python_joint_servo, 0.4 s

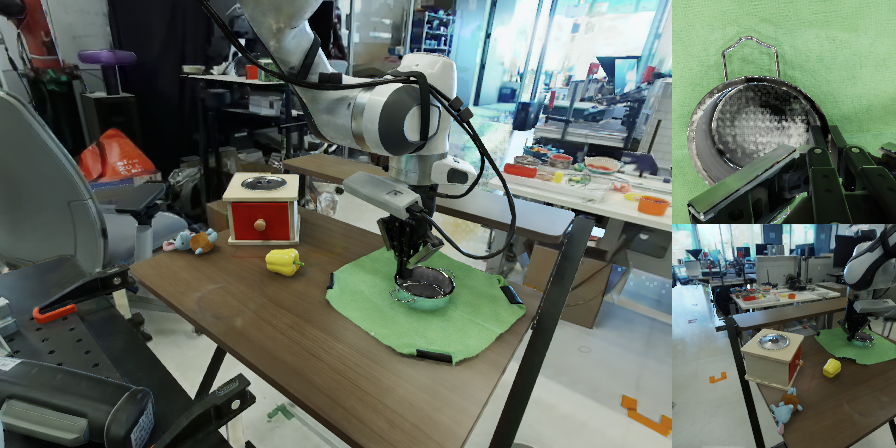R joints -1 67 -1 -66 0 134 8, 744 -20 32, -1 -1 -100, 15 99 -1, 9. Camera 244 -343 379, 65 64 -41, 72 -70 3
arm.servo_j([-0.016, 1.177, -0.015, -1.150, -0.001, 2.335, 0.134])
arm.gripper.move(0.009)

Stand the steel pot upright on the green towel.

arm.servo_j([-0.017, 1.177, -0.011, -1.149, -0.001, 2.335, 0.133])
arm.gripper.move(0.028)
